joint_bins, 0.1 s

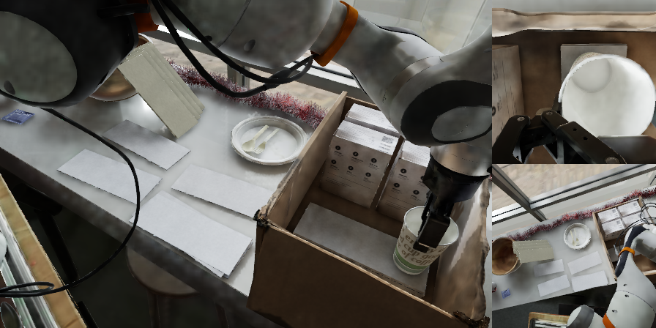R joints -44 59 7 -59 -9 121 -141, 608 -509 132, 2 -6 -100, -96 -29 0, 81. Camera 134 -542 603, 52 53 -68, 73 -69 2

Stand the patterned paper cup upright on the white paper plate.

128 128 128 128 128 128 128 235
